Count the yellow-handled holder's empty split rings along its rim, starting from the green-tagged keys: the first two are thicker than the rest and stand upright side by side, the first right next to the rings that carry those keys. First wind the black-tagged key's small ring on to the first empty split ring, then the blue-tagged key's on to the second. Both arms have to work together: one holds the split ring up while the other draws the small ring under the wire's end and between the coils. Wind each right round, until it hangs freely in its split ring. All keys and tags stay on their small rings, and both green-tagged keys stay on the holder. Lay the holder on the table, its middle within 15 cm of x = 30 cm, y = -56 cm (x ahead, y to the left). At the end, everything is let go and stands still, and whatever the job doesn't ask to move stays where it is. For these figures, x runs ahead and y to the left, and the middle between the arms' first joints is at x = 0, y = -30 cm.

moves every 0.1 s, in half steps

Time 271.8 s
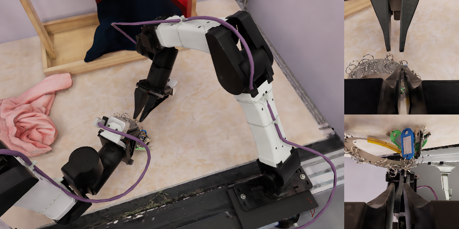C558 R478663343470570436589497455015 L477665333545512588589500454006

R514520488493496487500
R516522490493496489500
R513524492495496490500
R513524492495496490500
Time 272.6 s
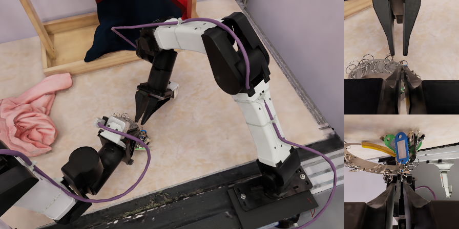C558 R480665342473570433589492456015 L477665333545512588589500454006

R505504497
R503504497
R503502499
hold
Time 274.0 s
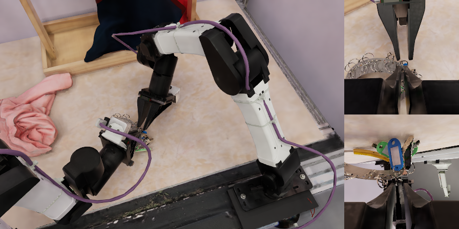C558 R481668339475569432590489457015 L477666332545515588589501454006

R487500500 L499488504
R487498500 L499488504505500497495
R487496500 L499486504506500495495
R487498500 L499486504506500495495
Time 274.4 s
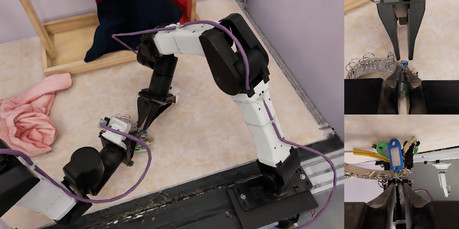C558 R481669339475569432590490457015 L477666332545515588589501454006

R487498500 L501488503506500495495
R489496501 L501486503506500495495
R491494501 L503484503506500495495
R494492500 L505482504506502495495
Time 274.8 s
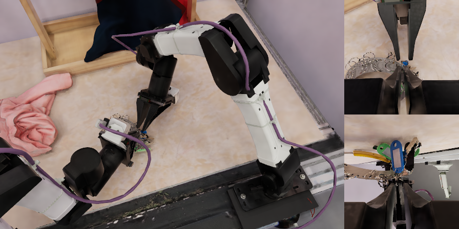C558 R480669339475570433589490456015 L476667332544515588589501455006

R494492500 L505482504506502495495
R494494500 L506484502506502495495
R496494499 L506486502503502497495
R496494499 L508486501503502497495
R496494499 L506486502
R498490506 L506486502
R500486513 L505486504
R500482513 L506486502
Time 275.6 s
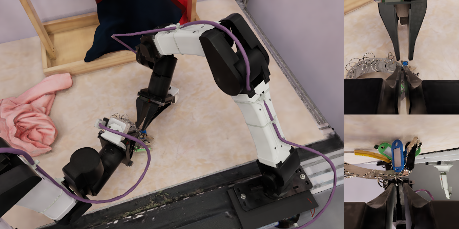C558 R480669339474570433589491456015 L476666332544515589589501455006

R501480515 L506486502
R501482515 L506488502
R502486513 L506492502
R502488513 L504494501
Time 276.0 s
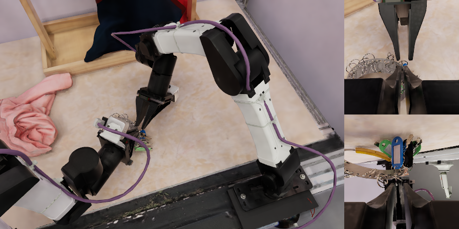C558 R480668340474570433589490456015 L476665333544513589590501456006

R502490513 L504496501
R502490513 L504496501
R502492513 L504498501
R502492513 L504498501
R502492513 L504498501
R502492513 L504498501
R502492513 L504498501
R502492513 L504498501
R502492513 L504498501
R500492513
R500492513
R500492513
R500492513
R500492513
R500492513
R500492513
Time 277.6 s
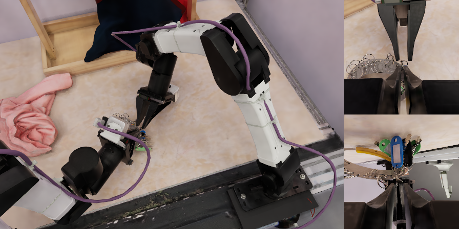C558 R480667340474570433589490456015 L477664333545511588589500454006

R500492513
R503496511 L487520494494496505495
R503498509 L485524493494496506495
R503498509 L485524493494496506495
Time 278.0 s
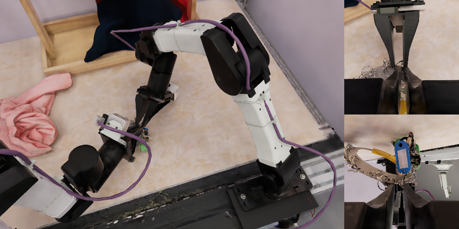C558 R480666340474570433590492456015 L478662334547509588588499453006

R503500509 L485524493494496506495
R504502508 L485526493494496506495
R503502505 L488528492492496506495
R501504503 L488528492492498506495
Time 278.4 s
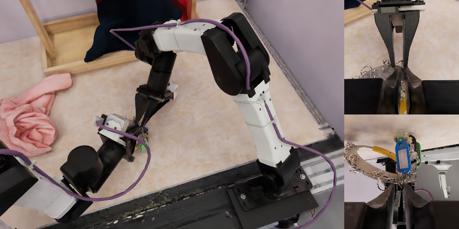C558 R479666340474570433590493457015 L478661333546508588589499454006

R502504501 L490528493491498508495
R502504501 L492526493491498508495
R502502501 L493524496494498506495
L495524496494498506495
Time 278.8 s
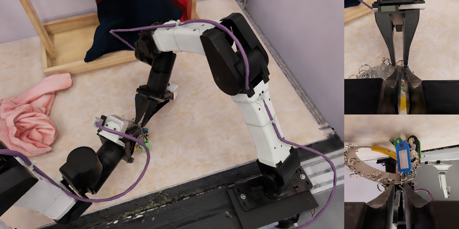C558 R479666340474570433590492457015 L477662333546508588589499454006

L495522496494498506495
L496520499494500505495
L499520497494500505495
L499518497494500505495
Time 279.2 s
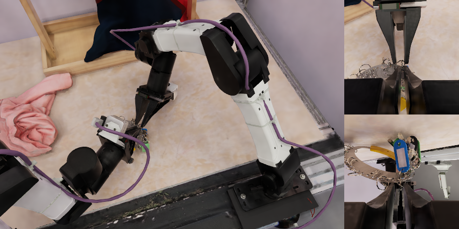C558 R480667341474570433590492457015 L477663333545509589589500454006

L499516497494500505495
L499512497
L500506500
hold
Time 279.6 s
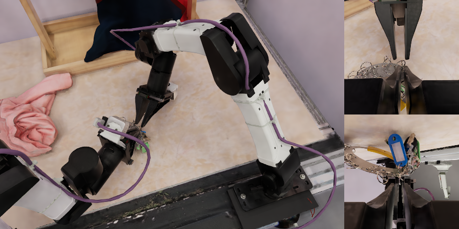C558 R480667341474570433590492457015 L476665333545512588589500455006

hold
hold
hold
L502496501
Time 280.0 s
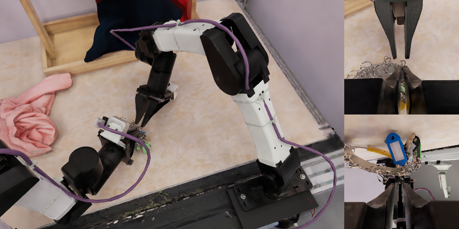C558 R480667341474570433590492457015 L476665333545513588589500455006

L502496501
L502496501
L502496501
R499504496 L502496501
R498508493 L502496501
R498510493
R495514488 L502496501
R494518486
R496518486
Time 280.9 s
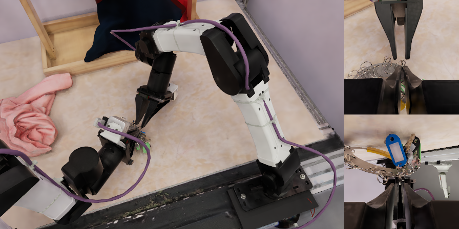C558 R480667340474570433590492457015 L476665333545513588589500455006

R497514491
R497510491
R497508491
R497508491
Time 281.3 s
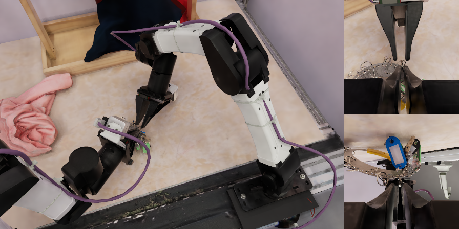C558 R480668340474570433590492456015 L476665333545513588589500455006

R497508491
R496504492
R494500494
R495498494
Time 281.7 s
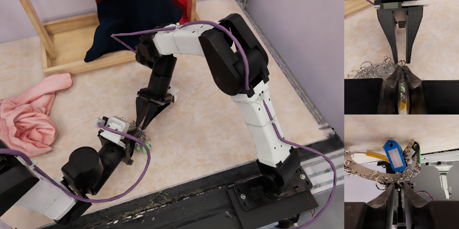C558 R480669340474570433589491456015 L476665333545513588589500455006

R497496497
R499496497
R498494499
R500494500
R500494500
R500494500
R500494500
R500494500
R500494500
R500494500
R500494500
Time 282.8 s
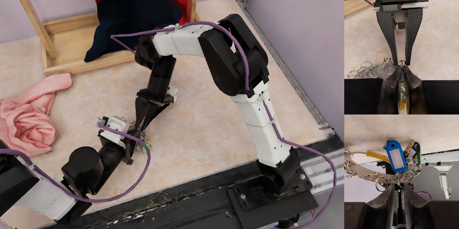C558 R479669339474570433590491456015 L476665333545512588589500454006

R500496500
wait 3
R500498500
R500496500
R500496500
R500496500
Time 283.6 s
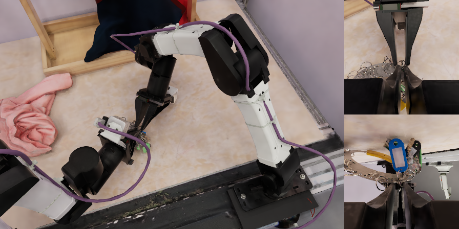C558 R479669339474570433590492456015 L477665333545512588589500454006

R500496500498500499485
R500496500498500499485
R500496500498500499491
R500496500500500500495
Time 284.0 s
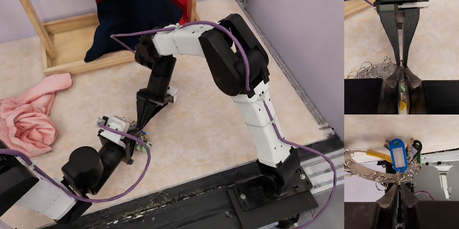C558 R479669339474570433590492456006 L476665333545512588589500455006

R500496500500500500495
R500496500500500500495
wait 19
L498504499500500500514
L498502499500500500511
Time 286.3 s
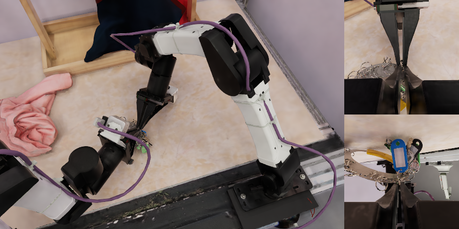C558 R479668339474570433590491456006 L477664333545511589589500455011

L498502499500500500510
L498506499
R497504503 L498508499
R497504503 L498508499
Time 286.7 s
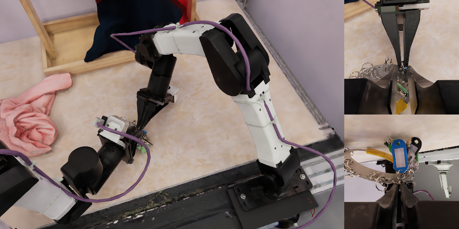C558 R480668339474570433589491456006 L477664333545511589589500455016

R497504503 L490506486
R497504503 L484504472
R497504503 L456498467492498504500
R497504503504500501495 L433488466487498507500
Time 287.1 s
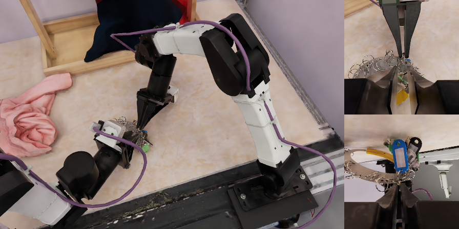C558 R480668339474570433589491456006 L474663329545512588589500454016

R497502503 L441486479489498507500
R496502505513500500495 L432498495479498512500
R496502507521500500495 L431530499466502521500
R498502508526500498495 L420542502459502525500
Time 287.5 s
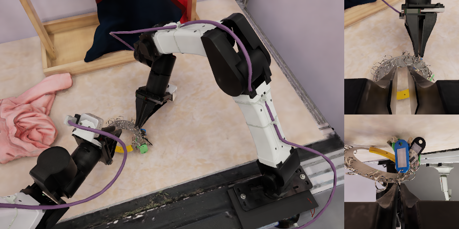C558 R478667340472572436590496456006 L462656330540514590591499459016

R503506505531500495495 L417528503459504525500
R509514505532502491495 L427528500454510525500
R511522506531502489495 L428534496452512525500
R509522511537504489495 L432536491447510523500
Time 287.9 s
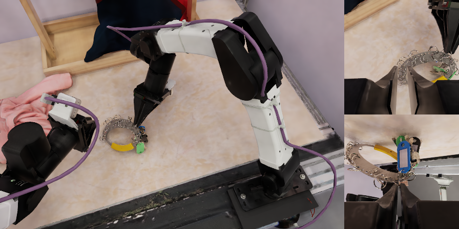C558 R478665340471580447590503456006 L448653335535528589593502463016

R506522514543504489495 L439536487441508519500
R507524517548506486495 L461534484438504516500
R504522520552506487495 L478530483438498512500
R504522527553508485495 L490538480434494511500
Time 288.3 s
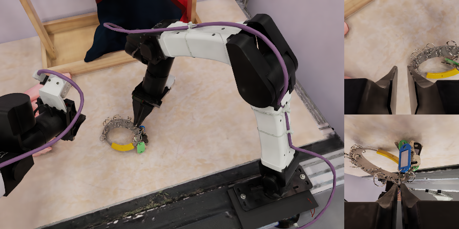C558 R478664340474589464590509457006 L441652339531549582594500465016

R503524530554510483495 L486540479434488511500
R502524532554510481495 L481534479434484511500
R502526532555510480495 L478528478436480509500
R502524534557510480495 L476524478436478509500
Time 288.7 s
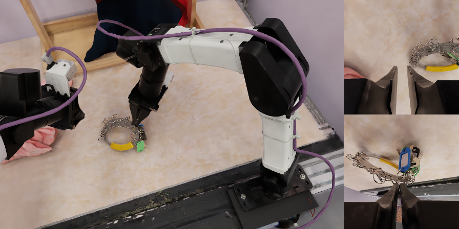C558 R477664340478596484590513459006 L440652342524569569596495471016

R503522537557508480495 L472522476436476509500
R502520540557508480495 L471520474436474509500
R503518543559508481495 L469518471436474509500
R503518543560508481495 L468514469436474511500
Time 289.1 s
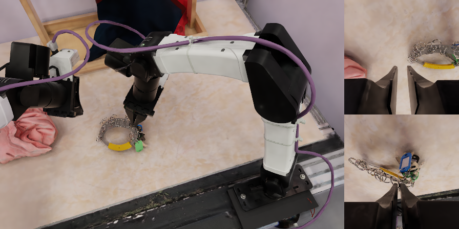C558 R476665341485599505592515463006 L439652345516584552598493482016

R501514542560506481495 L469512467436474511500
R501512542562506484495 L469510465436474511500
R503510545562508484495 L468510461438474510500
R503508545564508484495 L486510458447480508500
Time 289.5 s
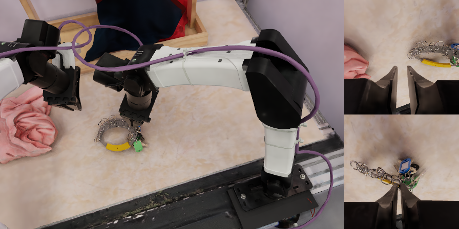C558 R475666341491596525594516469005 L437653349509594533599493493016

R504504545564508483495 L501508458456484507500
R503502545566508483495 L515506459465488506500
R504504545566508483495 L525504466471490506500
R505506544566506483495 L534504471473492504500
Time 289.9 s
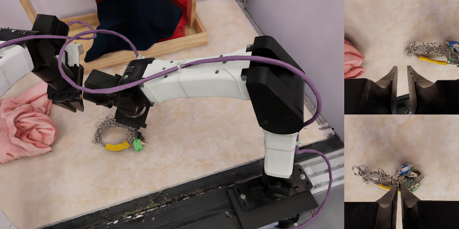C558 R473665342495589546595518475005 L440654349506597523600494499016

R509510545567506481495 L535504475476492503500
R509512545567506481495 L532504479478492504500
R510514543567504479495 L530504478477492505500
R510516541569504480495 L530502478477492505500
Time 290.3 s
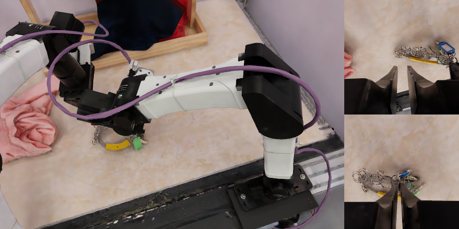C558 R473664343498577564597518481005 L446654350506598518600493501016

R509514538569502480495 L532502479477494505500
R509510537569500480495 L531504476477492505500
R508506536569500482495 L529504476477492505500
R508502534569498480495 L529504476479492506500
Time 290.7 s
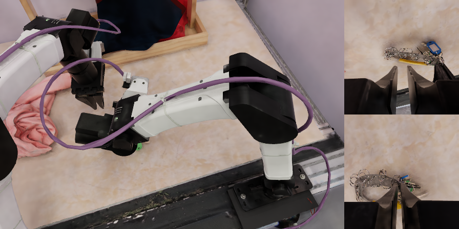C558 R472666343500562579598516488005 L452655352506599514600493503016

R509500532570496478495 L529502476479494506500
R510498528569494474495 L529502476479494506500
R509496526567492473495 L528502477477494507500
R509494524567490473495 L528502477477494507500
